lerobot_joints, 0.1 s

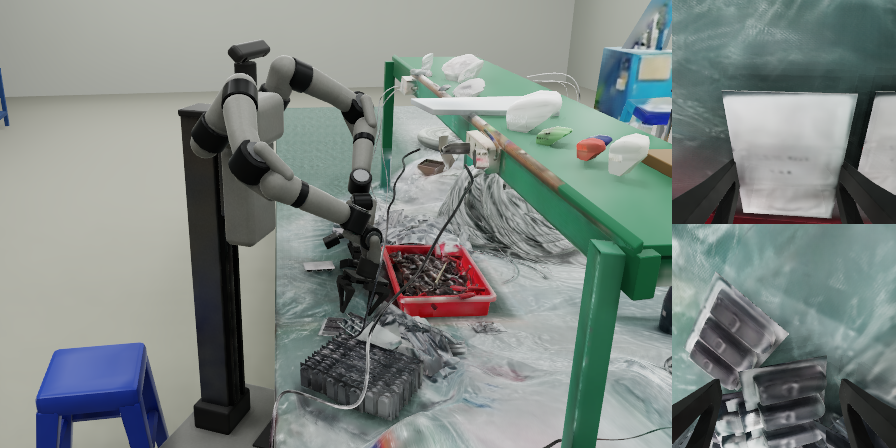R joints -51 46 -73 -91 -33 -4 -79, 386 -219 40, -19 -26 -95, 65 69 -32, 75. L joints -59 34 -95 -105 -31 12 -57, 311 36 33, -1 -2 -100, -50 87 -1, 58. Camera 900 -1702 840, -34 88 -34, 93 36 0
{"right_j1.pos": -50.7, "right_j2.pos": 46.5, "right_j3.pos": -73.0, "right_j4.pos": -90.7, "right_j5.pos": -33.2, "right_j6.pos": -4.5, "right_j7.pos": -79.1, "right_grip.pos": 83, "left_j1.pos": -59.3, "left_j2.pos": 33.9, "left_j3.pos": -95.3, "left_j4.pos": -104.6, "left_j5.pos": -30.6, "left_j6.pos": 12.1, "left_j7.pos": -56.7, "left_grip.pos": 64}

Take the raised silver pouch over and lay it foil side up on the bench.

{"right_j1.pos": -49.3, "right_j2.pos": 45.6, "right_j3.pos": -73.2, "right_j4.pos": -89.2, "right_j5.pos": -34.6, "right_j6.pos": -4.3, "right_j7.pos": -77.9, "right_grip.pos": 83, "left_j1.pos": -58.6, "left_j2.pos": 31.9, "left_j3.pos": -96.2, "left_j4.pos": -103.2, "left_j5.pos": -32.0, "left_j6.pos": 13.3, "left_j7.pos": -56.9, "left_grip.pos": 59}
